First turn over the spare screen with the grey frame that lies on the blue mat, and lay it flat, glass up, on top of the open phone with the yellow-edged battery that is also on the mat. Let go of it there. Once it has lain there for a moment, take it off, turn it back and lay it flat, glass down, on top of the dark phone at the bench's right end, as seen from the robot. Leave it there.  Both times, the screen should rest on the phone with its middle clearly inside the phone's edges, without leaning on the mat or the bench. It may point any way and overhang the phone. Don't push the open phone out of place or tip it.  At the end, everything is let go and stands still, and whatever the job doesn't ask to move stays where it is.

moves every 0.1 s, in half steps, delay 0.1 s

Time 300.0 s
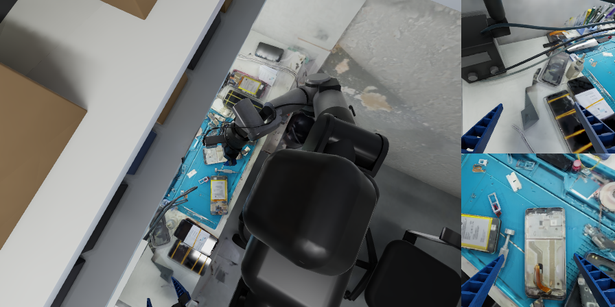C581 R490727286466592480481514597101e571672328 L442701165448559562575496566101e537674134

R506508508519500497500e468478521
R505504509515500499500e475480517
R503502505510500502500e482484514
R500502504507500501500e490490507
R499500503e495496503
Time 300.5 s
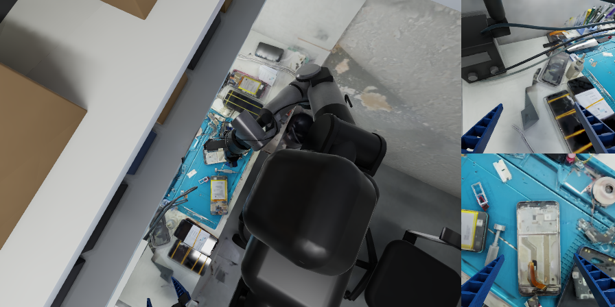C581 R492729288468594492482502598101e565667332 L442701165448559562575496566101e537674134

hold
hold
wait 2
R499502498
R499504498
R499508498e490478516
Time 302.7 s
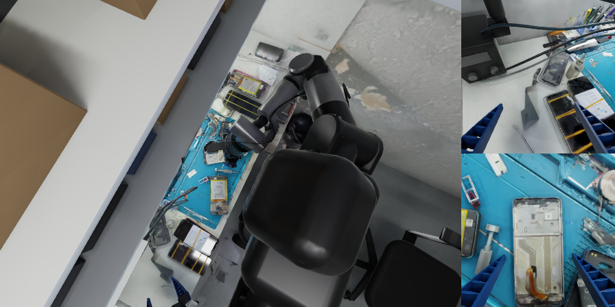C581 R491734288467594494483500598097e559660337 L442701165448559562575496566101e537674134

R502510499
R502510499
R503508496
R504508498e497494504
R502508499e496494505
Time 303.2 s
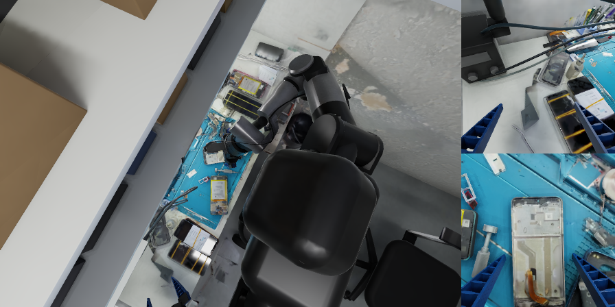C581 R491736288467594493483501599097e559661336 L442701165448559562575496566101e537674134

R500506504
R499504503
R501504502
R501504502
R500506500
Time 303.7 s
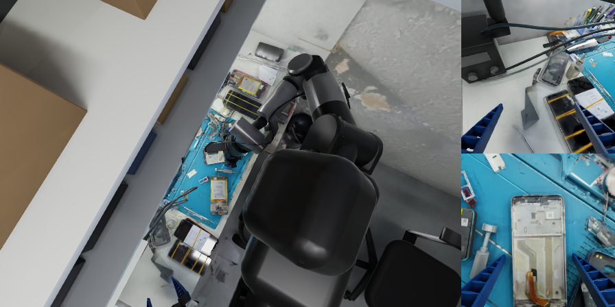C581 R491737288467594494483501598097e559660337 L442701165448559562575496566101e537674134

R501506502
R502506499
R502506499
R500500500
hold
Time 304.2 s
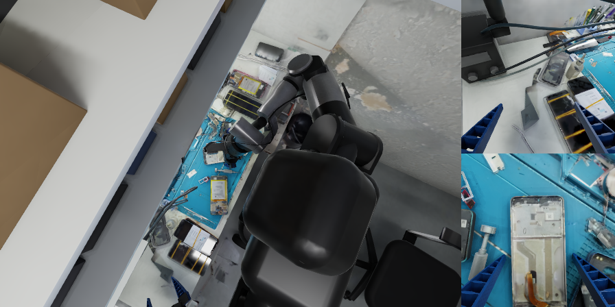C581 R491737288467594494483501598097e559660337 L442701165448559562575496566101e537674134

hold
hold
hold
R500500500500500500472
R500500500500500500472
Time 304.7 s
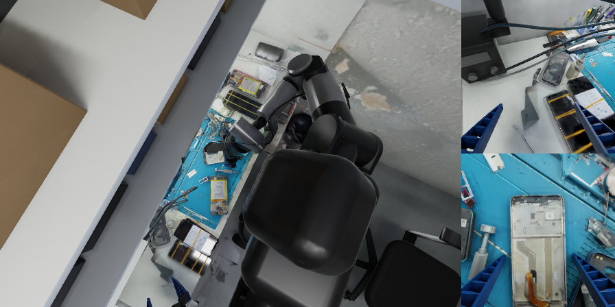C581 R491737288467594493483501598091e559660337 L442701165448559562575496566101e537674134

R498500501501500502483
R498500501501500502493
R499500498500500500493
R501502497500500500493
R502498499
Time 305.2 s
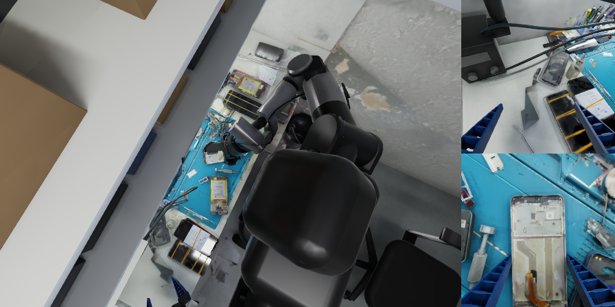C581 R491737288467594494483500598076e558660337 L442701165448559562575496566101e537674134

R500494500
R502472499
R500452500
R496440493486500507490
R502440486475500513490
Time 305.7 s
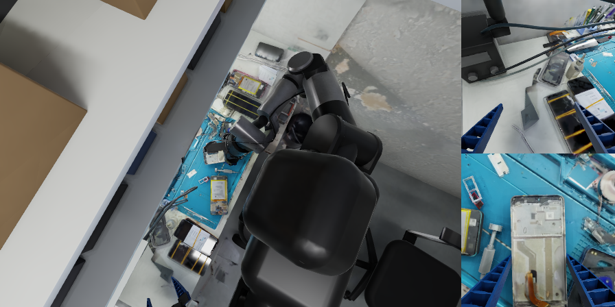C581 R491732287467594492483503598076e559657338 L442701165448559562575496566101e537674134

R512452485470502516490
R517462480467502515490
R520466483466504513490
R518466482466504513490
R519468481466502513490
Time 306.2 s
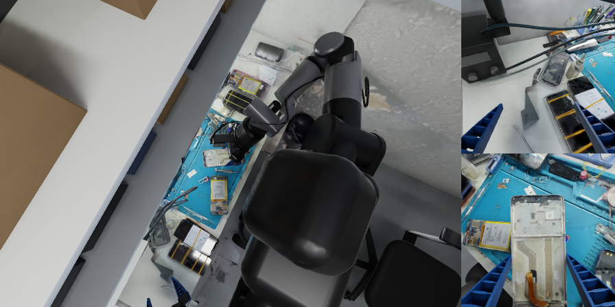C581 R493720281454582466482529594076e574644343 L442701165448559562575496566101e537674134

R519468481466502513490
R519470484468504512490
R520470483468504512490
R519470481466502513490
R516470483466502513490
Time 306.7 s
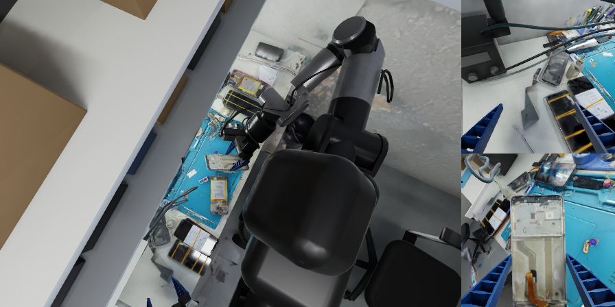C581 R497710273444560443477555581076e582631344 L442701165448559562575496566101e537674134

R511466486467504515490
R518456477463498519490e478484505
R522464477465498516490
R514468479467502515490
R514466475464502514490
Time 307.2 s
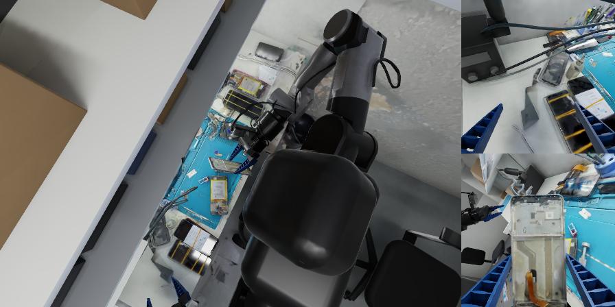C581 R500701268436532430470573561076e577626345 L442701165448559562575496566101e537674134

R518468475463502512490
R518468475464500514490
R518468475464500514490
R517470476466502513490
R517470476468502512490
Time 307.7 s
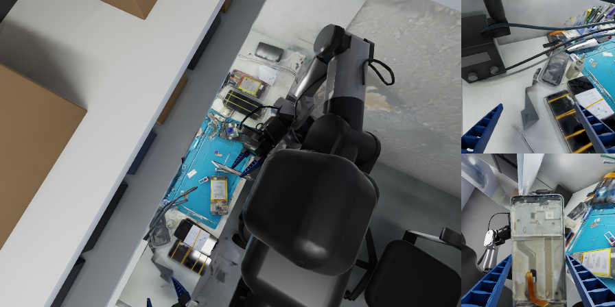C581 R504691262433500426460584536076e575636345 L442701165448559562575496566101e537674134

R514476479474500511490
R511482486480500508490
R507492492488500504490e508522494
R504498495e512508496
hold
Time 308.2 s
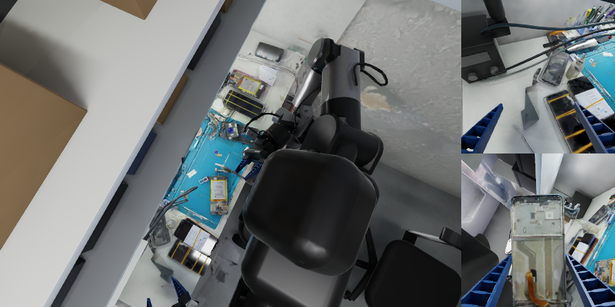C581 R506686258433482428454586521076e574645343 L442701165448559562575496566101e537674134

hold
hold
hold
L502502508502502499500e500500500
L508508532509504495500e499504503
L516514566516510492500e498506505
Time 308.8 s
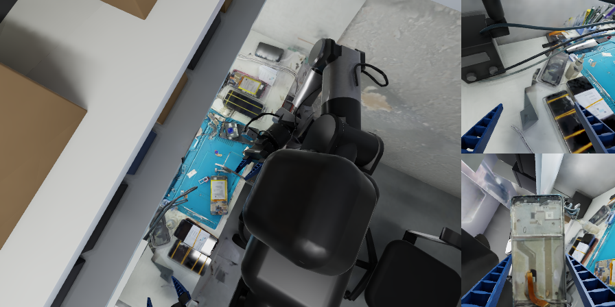C581 R506686258433482428454586521076e575645343 L442701167449558563575495566101e537674134

L526520599525514487500e496510509
L539518624532518483500e495514512
L554516643538522478500e497516515
L567508657543524473500e495516516
L582496663545524470500e496516518
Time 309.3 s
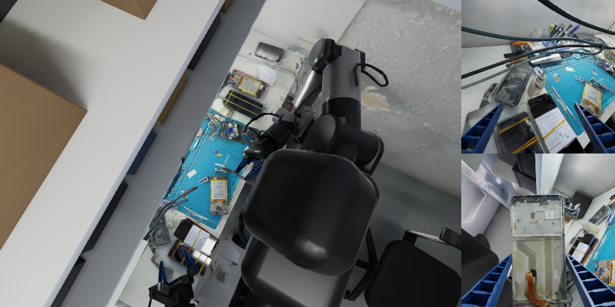C581 R506686258433482428454586521076e575645343 L452705195467545583581468549101e537676137

L594484661546526467500e498516519
L603472656547526464500e499516521
L607460643545524461500e500516522
L611452627541524461500e502514521
L607444611537524463500e501512520
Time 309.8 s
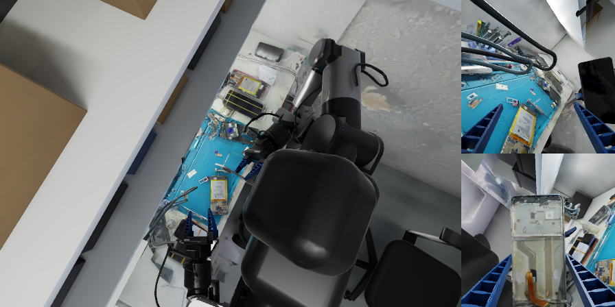C581 R506686258433482428454586521076e575645343 L477698233496513599571431512101e536680141

L600442593534522465500e502512517
L587444572529520469500e504510516
L573452554524516472500e503508514
L553462538519512479500e503504510
L532478522510508488500e501502506
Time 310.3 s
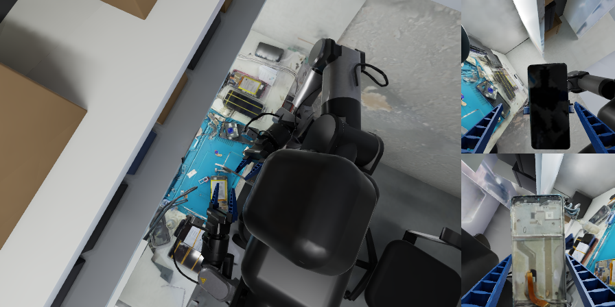C581 R506686258433482428454586521076e575645343 L498685252512486598549415482101e537683145

L512492510503502496500e501502502
L502498504
hold
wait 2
L504500503
L505500504
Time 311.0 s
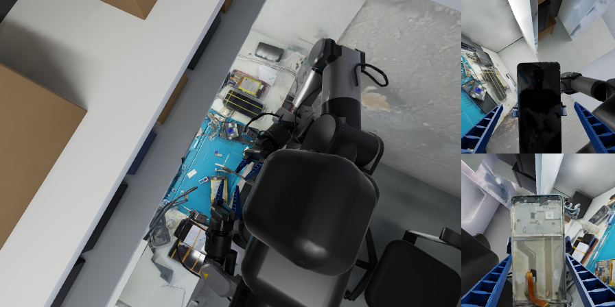C581 R506686258433482428454586521076e575645343 L501683254514483598546414479101e537683146

L503500505
L504498507
L504498507e489498492
L504498507e488498490
L505500504
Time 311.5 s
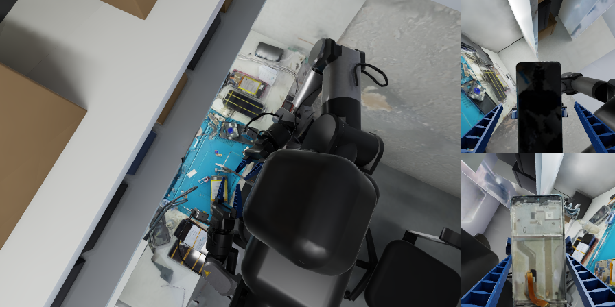C581 R506686258433482428454586521076e575645343 L502683255513483598546414479101e537683145

L504498507
L504500507
L503498505
L503500505
L504500507
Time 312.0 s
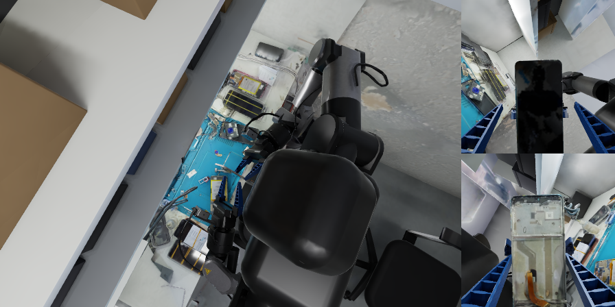C581 R506686258433482428454586521076e575645343 L503683257514484598546414479101e536683145

L504498507
L504498507e490500494
L504498507e490500494
L505500506
L503500505
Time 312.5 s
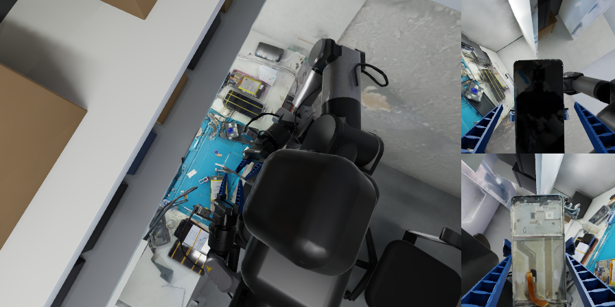C581 R506686258433482428454586521076e575645343 L503683258514483598546414479101e536683145

L504500507
L504500507
L504498507
L501498506
L504498507
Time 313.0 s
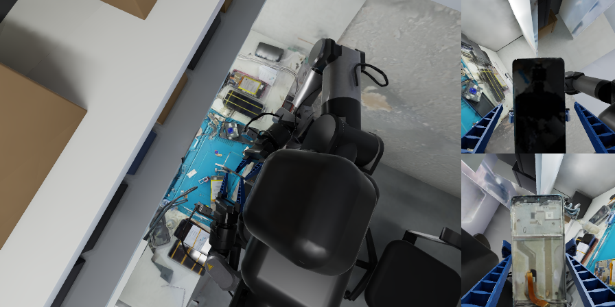C581 R506686258433482428454586521076e575645343 L504683260514484598546414479101e536683145

L504500507
L504500507e491500496
L501500506e488500495
hold
hold
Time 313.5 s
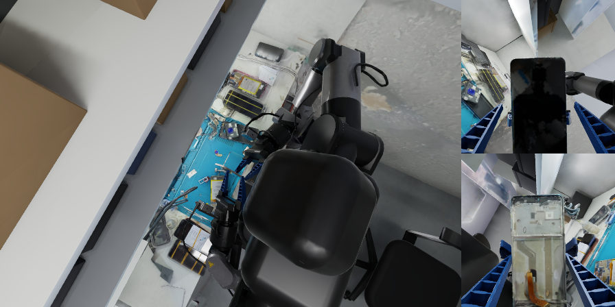C581 R506686258433482428454586521076e575645343 L505683261514483598546414479101e535683145

L500500500499500498466
L500500500499500498466
L500500500500500500479
L500500500500500500492
L500500500500500500492
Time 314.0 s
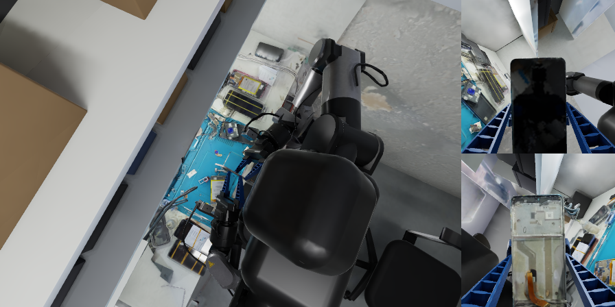C581 R506686258433482428454586521076e575645343 L505683261514483598546414479076e534683145

L500500500500500500492
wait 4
R500500500500500500523
R500500500500500500523
R500500500500500500517
hold
hold
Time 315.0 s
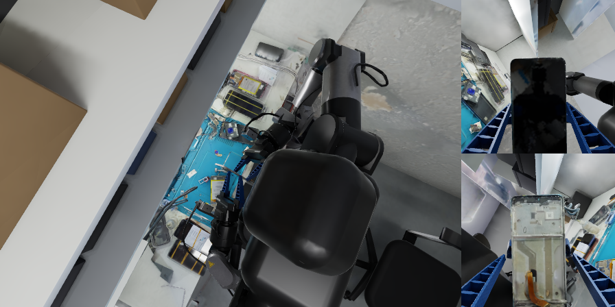C581 R506686258433482428454586521098e575645343 L505683261514484598546414479076e534683145

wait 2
R506500511
R511500521
R509506522 L500506496497504506490
R506506517 L498514492492508511490
R507504514 L494520488487510518490
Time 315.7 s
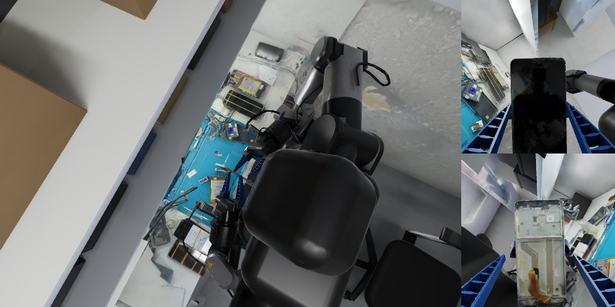C581 R508686261433481428454586521098e576643343 L505684261516486598547414480076e533683144

R508502516 L492520484486512521490
R506502512 L494516488489510517490
R505504513 L494518488489510517490
R506504517 L494520485486512521490
R506504517 L493518486488510520490
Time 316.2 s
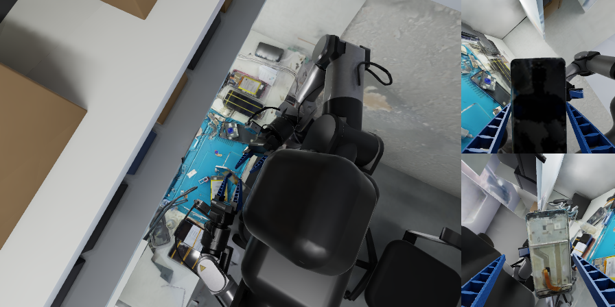C581 R510686265433481428454586521098e576641343 L504690257526500597559421484076e523682140

R508502516 L494518485488510520490
R509502518 L494522485485512519490
R506502517 L493518486487512518490
R506504515 L493518486488512520490
R506502515 L492522484486512521490
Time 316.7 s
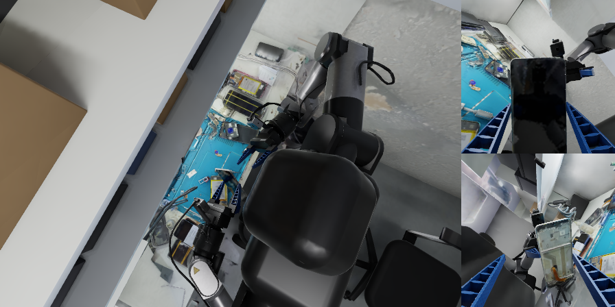C581 R511686268433481428454586521098e577640344 L502695253534517593570430487076e513680136

R505502513 L493520486488510520490
R506502511 L493518486488510520490
R505502509 L494520485486512521490
R505504509 L494518488487512518490
R503504505 L495520487487512518490
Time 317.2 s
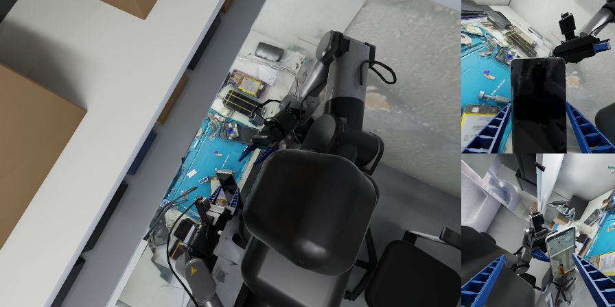C581 R513686271433481428454586521098e578638344 L501702249538534586580441488076e504677135

R502502504 L494522485486512521490
R501502502 L495518487487510518490
L494518489488512520490
L494522488484514522490
L493518490487512518490
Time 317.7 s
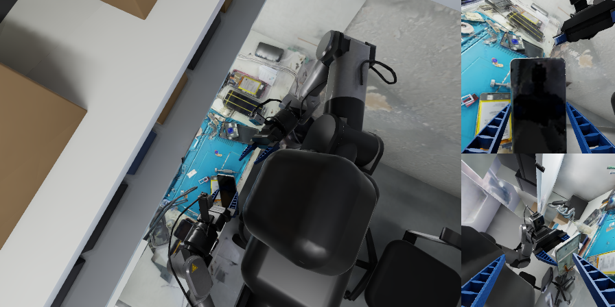C581 R513686272433482428454586521098e578638344 L499708245539551576588454486076e495675135

L492518493488512520490
L492524493484512522490
L493518495489510517490
L493518495489512517490
L492522493484514522490
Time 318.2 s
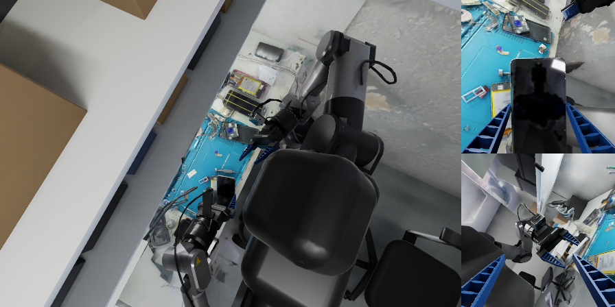C581 R513686272433482428454586521098e578638344 L496713243536567565593467482076e487673138

L494516497490512519490
L495514498490510516490e458482515
L494518497489510517490e453478518
L491516496489512517490
L496510497492508511490
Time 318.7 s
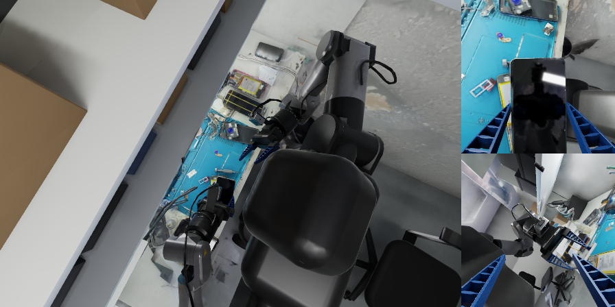C581 R513686272433482428454586521098e578638344 L494719241530579554595480476076e478671143

L496510500492506511490
L495512498492506511490e465480516
L496510500493508513490e459472517
L493512495491508514490
L496510497494508510490
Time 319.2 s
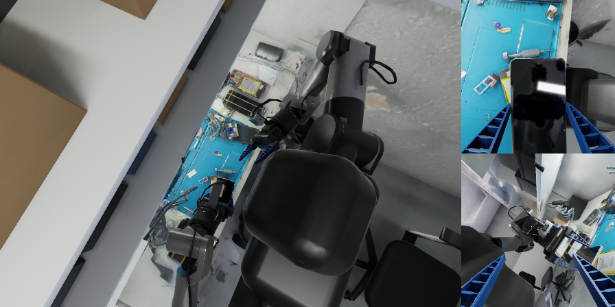C581 R513686272433482428454586521098e578638344 L492722240524585546595488472076e471668147

L500504500497504504490
L498504501496504505490e474478511
L497508499495504507490e469472514
L494508497496504509490
L496506497495504507490
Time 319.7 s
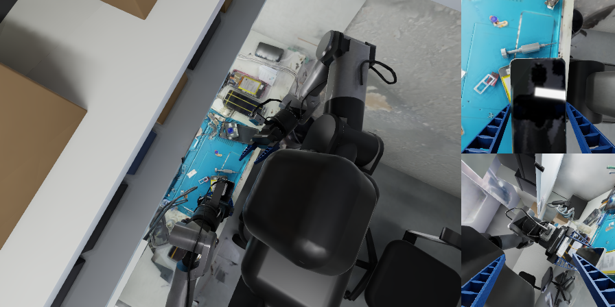C581 R513686272433482428454586521098e578638344 L492724240521589541594493468076e466664151

L497506499497504506490
L498506501497504506490e478480514
L499506498497504506490e474474516
L495506498495504507490
L497504499
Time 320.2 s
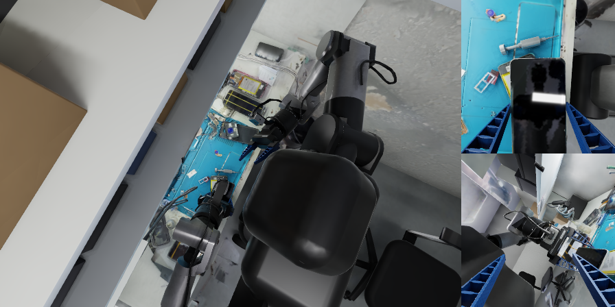C581 R513686272433482428454586521098e578638344 L491726239517591537594497465076e462661154

L498504501497502504490
L497506499498502505490e482480514
L497506499497504506490e477474516
L494506497495506507490
L496504500496504505490
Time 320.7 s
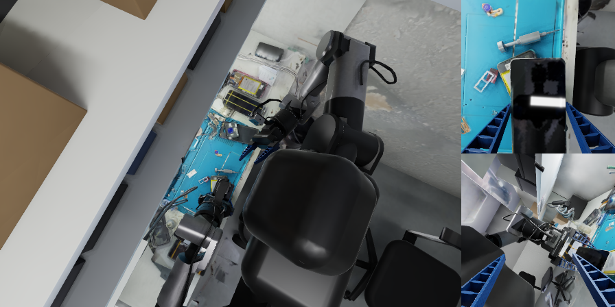C581 R513686272433482428454586521098e578638344 L490727239514593534593500463076e459659157

hold
Le493490504
Le495490503
hold
hold
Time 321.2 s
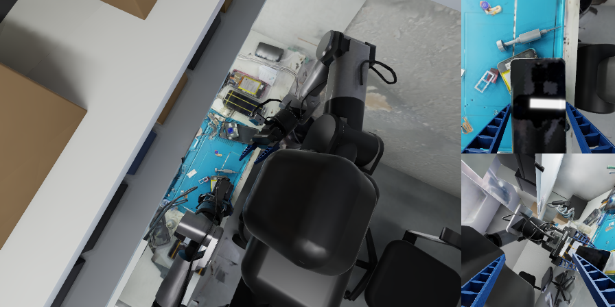C581 R513686272433482428454586521098e578638344 L490727239513594532592500461076e458658159

hold
L500504500
L500506500
L500508500
L502508499e493486504
L502508499e489484506
L497504499
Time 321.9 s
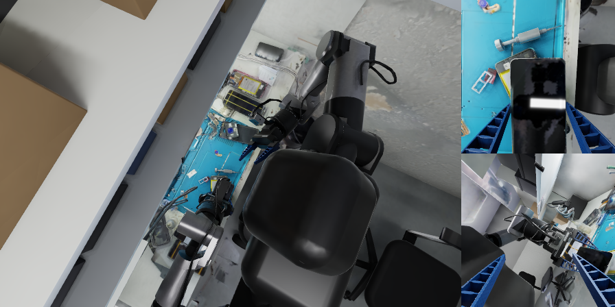C581 R513686272433482428454586521098e578638344 L490729239513594532592500462076e457657159

L498504501
L500506500
L500508500
L503508501
L503508501e494492505
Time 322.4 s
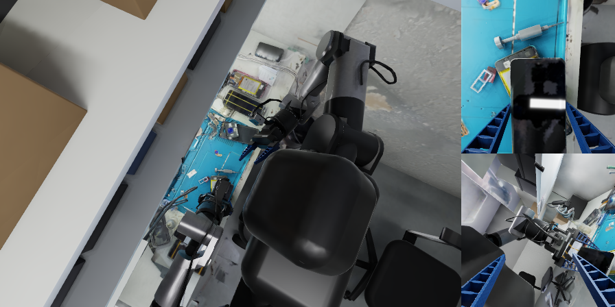C581 R513686272433482428454586521098e578638344 L489730239513594532592500462076e457656159

L503506501e494490505
L497506499
L497506499
L500508500
L502508499
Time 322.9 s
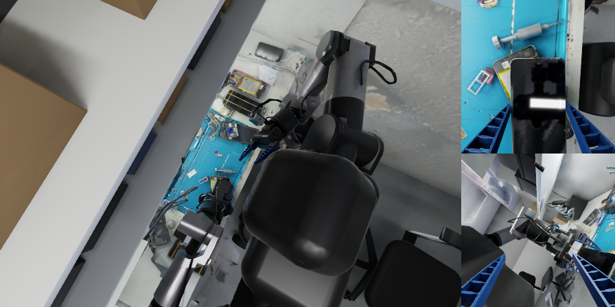C581 R513686272433482428454586521098e578638344 L490732239513594532592500462076e456656160

L502508499
L503504501
L503506501
L503506501
L502508499
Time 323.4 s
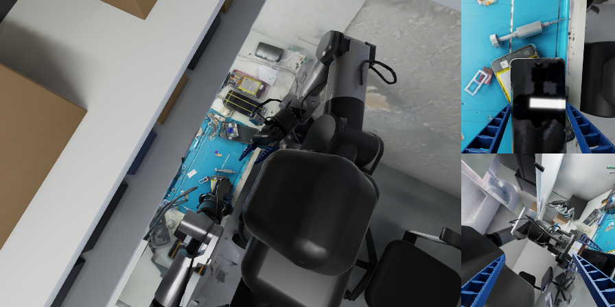C581 R513686272433482428454586521098e578638344 L490733239513594532592500462076e457656160

L500506500
L500504500
L503504501
L503504501
L503504501
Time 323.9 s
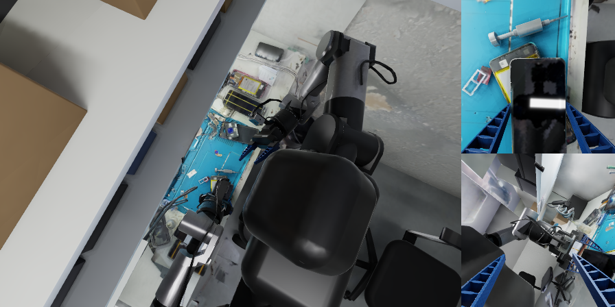C581 R513686272433482428454586521098e578638344 L490734239513594532592500462076e457657160

L500504500
L502504499
L502504499
L502504499
L501506502
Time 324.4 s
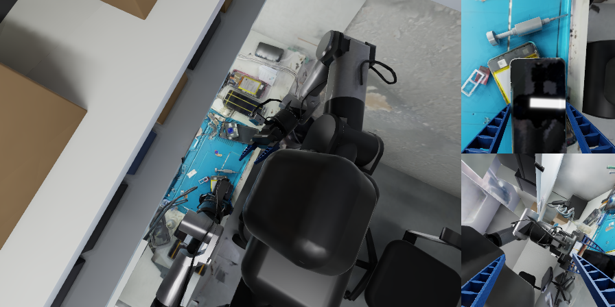C581 R513686272433482428454586521098e578638344 L490735239513594532592500462076e457657160

L502506499
L502504499
L500500500
hold
hold
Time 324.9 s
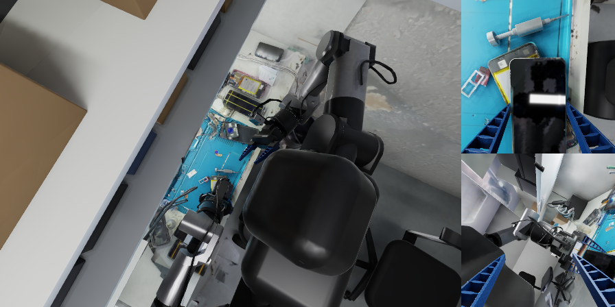C581 R513686272433482428454586521098e578638344 L490736239513594532592500462076e457657160

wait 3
L500498500
L500498500500500500523
L500498500500500500523
L500500500500500500516
hold
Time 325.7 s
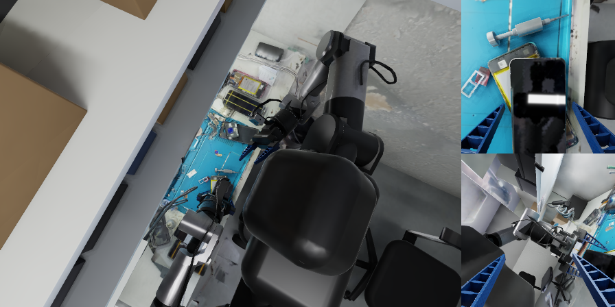C581 R513686272433482428454586521098e578638344 L490735239513594532592500462096e457657160

hold
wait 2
L500488500
L500478500
L499468503
L498464501
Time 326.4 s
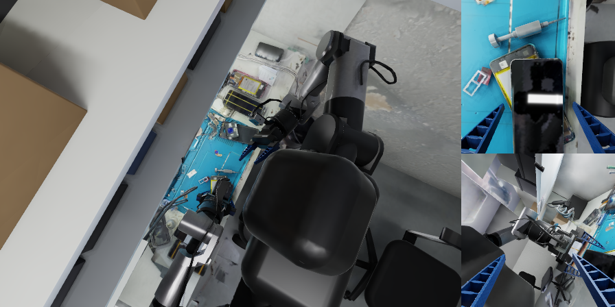C581 R513686272433482428454586521098e578638344 L490733239513594532592500462097e457656160

L498476501
L496490502
hold
hold
hold
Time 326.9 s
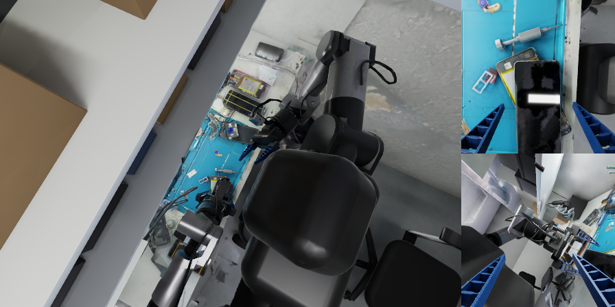C581 R513686272433482428454586521098e578638344 L490729239513594532592500462097e456654160

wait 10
L500504500500500500494
L500506500500500500494
L502508499
L502510499
L502510499
L502508499
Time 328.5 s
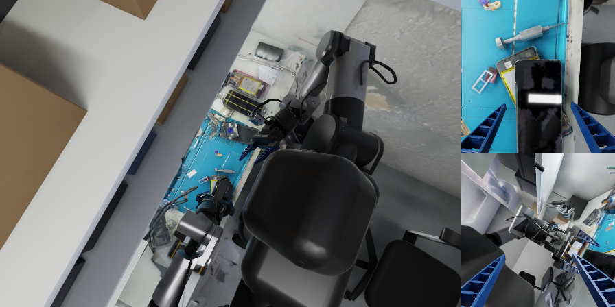C581 R513686272433482428454586521098e578638344 L489730239513594532593500462092e456654160

L504508500
L503508501
L502510499
L502510499
L502510499
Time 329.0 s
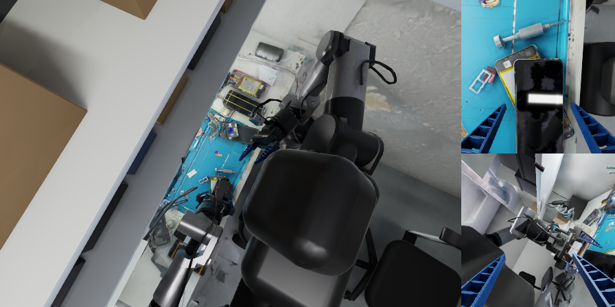C581 R513686272433482428454586521098e578638344 L489732239513594532593501462092e456655160

L503506501
L503506501
L503508501
L502510499
L502510499
